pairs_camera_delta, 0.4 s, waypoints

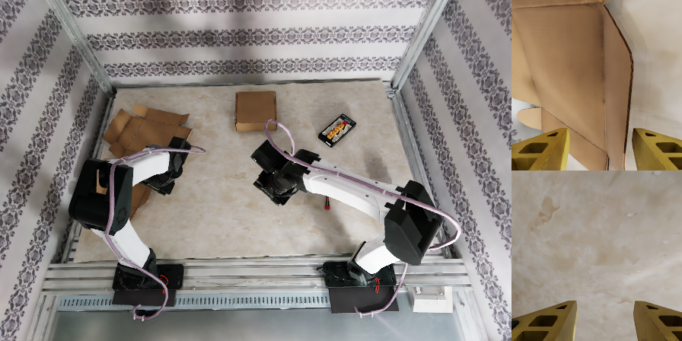R 32 60 893, -26 27 93, 75 66 2, 36. L -347 47 1004, -61 27 75, 75 49 43, 40. Camera 936, -2 -49 -87

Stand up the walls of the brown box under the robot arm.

R: position x=+0 y=+0 z=-1 rotation rx=-0.3 ry=-0.2 rz=+0.0 grip=+1 | L: position x=-9 y=-7 z=+13 rotation rx=+1.3 ry=+0.2 rz=+0.4 grip=-1
